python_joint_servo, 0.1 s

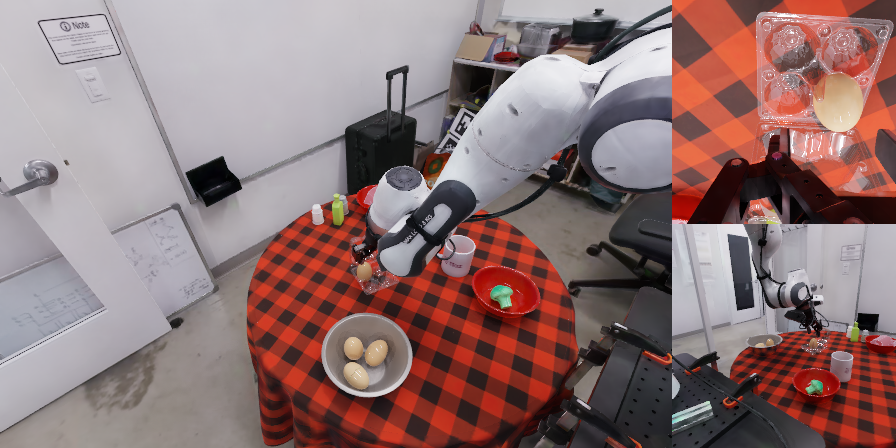R joints 12 55 -12 -99 4 173 22, 726 5 100, 34 -11 -93, 31 95 0, 65. Camera 282 508 760, 59 -51 -63, -69 -72 -7
arm.servo_j([0.218, 0.961, -0.206, -1.733, 0.062, 3.027, 0.385])
arm.gripper.move(0.065)

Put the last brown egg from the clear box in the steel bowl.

arm.servo_j([0.196, 0.943, -0.171, -1.700, 0.054, 2.906, 0.354])
arm.gripper.move(0.070)
